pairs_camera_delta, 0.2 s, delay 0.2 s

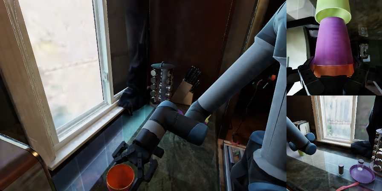R -63 238 391, -55 64 -53, 80 25 -54, 74. Camera 551, 1 -92 -40

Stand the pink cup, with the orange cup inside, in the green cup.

position x=+0 y=+17 z=+7 rotation rx=-0.1 ry=+0.1 rz=-0.2 grip=-40
